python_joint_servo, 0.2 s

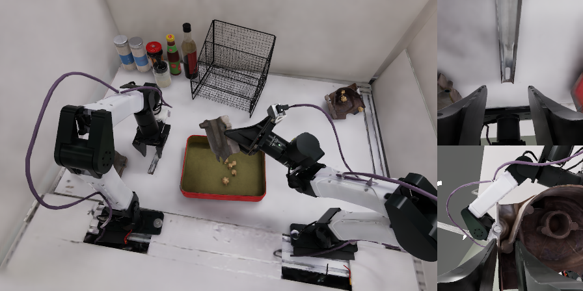R joints 46 70 23 62 -18 82, 186 13 282, 43 88 21, 28 9 -95, 23. L joints -6 94 61 -60 2 0, 229 273 54, -7 -4 -100, -10 -99 4, 50. Camera -171 22 826, 50 3 -86, 8 -100 2
right.servo_j([0.800, 1.215, 0.408, 1.081, -0.309, 1.427])
right.gripper.move(0.023)
left.servo_j([-0.109, 1.645, 1.072, -1.044, 0.034, 0.001])
left.gripper.move(0.050)

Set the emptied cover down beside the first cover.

right.servo_j([0.779, 1.159, 0.405, 1.044, -0.273, 1.523])
right.gripper.move(0.000)
left.servo_j([-0.011, 1.438, 1.070, -1.087, 0.186, -0.035])
